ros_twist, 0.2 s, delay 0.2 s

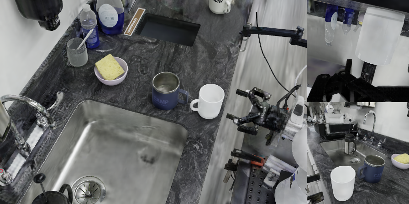R 263 -196 80, 99 -13 0, 13 97 -20, 88. Camera 287 509 942, 19 -58 -79, -95 -31 0

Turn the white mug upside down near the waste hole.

twist: {linear: {x: 0.067, y: -0.006, z: -0.072}, angular: {x: 0.42, y: -0.07, z: -0.09}}
gripper: {position: 0.088}
